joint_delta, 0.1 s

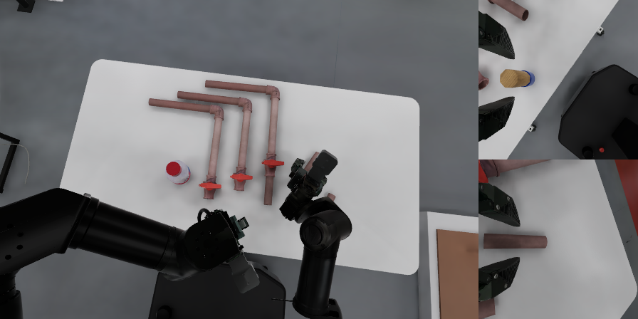R joints -20 -2 1 -96 -52 60 -64, 554 -250 52, 53 -28 -80, -48 -88 0, 50. L joints -106 14 -120 -120 24 41 -50, 326 -16 117, 0 0 -100, -57 82 0, 60. Camera 358 -42 964, 20 3 -98, 14 -99 0

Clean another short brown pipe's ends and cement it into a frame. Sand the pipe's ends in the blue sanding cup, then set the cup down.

R489499498522498500503501 L506500496506494496501501
